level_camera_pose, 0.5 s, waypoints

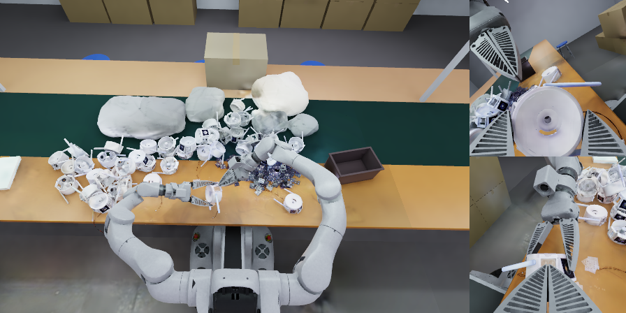R -45 1155 593, -67 71 -21, -30 0 95, 0. L -95 1227 576, 95 30 8, -8 49 -87, 108. Camera 1373, 2 83 55, 100 -2 0
R489789398433571479470500595000 L476807394595530508492549413108

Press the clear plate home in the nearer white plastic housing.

R493787400433571479469500595000 L476807394595530508492549413068
